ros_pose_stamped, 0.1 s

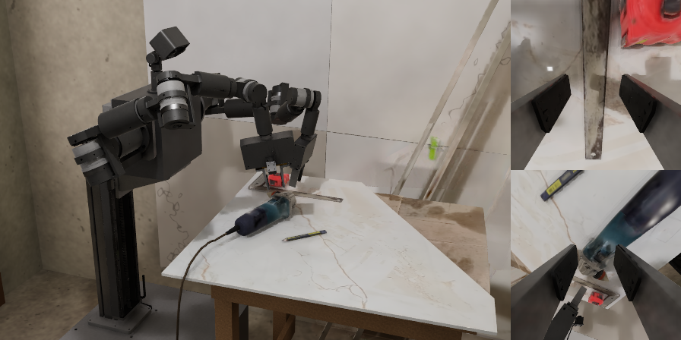R 431 -76 148, 12 22 -97, -93 -33 -19, 39. L 419 187 62, -21 0 -98, 0 100 0, 53. Camera 946 -1679 806, -32 88 -34, 94 34 0
right_pose: {position: {x: 0.4309, y: -0.0764, z: 0.1475}, orientation: {x: -0.814, y: 0.567, z: 0.015, w: 0.125}}
right_gripper: {position: 0.0392}
left_pose: {position: {x: 0.4191, y: 0.1868, z: 0.0619}, orientation: {x: -0.001, y: -0.995, z: 0.000, w: 0.104}}
left_gripper: {position: 0.0527}

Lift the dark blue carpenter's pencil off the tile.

right_pose: {position: {x: 0.4450, y: -0.1031, z: 0.1537}, orientation: {x: -0.898, y: 0.411, z: -0.028, w: 0.157}}
right_gripper: {position: 0.0384}
left_pose: {position: {x: 0.4194, y: 0.1868, z: 0.0622}, orientation: {x: 0.000, y: -0.995, z: 0.000, w: 0.103}}
left_gripper: {position: 0.0513}
